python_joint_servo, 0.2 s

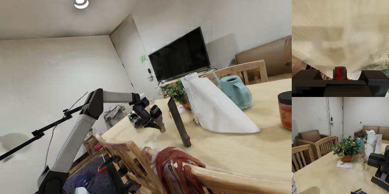R joints 18 148 120 -63 32 -80, 493 30 75, 16 -51 -84, 98 17 8, 30. Camera 215 -459 394, 47 86 -22, 76 -52 -40
arm.servo_j([0.322, 2.588, 2.101, -1.101, 0.561, -1.388])
arm.gripper.move(0.030)

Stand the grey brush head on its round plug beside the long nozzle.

arm.servo_j([0.304, 2.639, 2.132, -1.135, 0.659, -1.412])
arm.gripper.move(0.000)
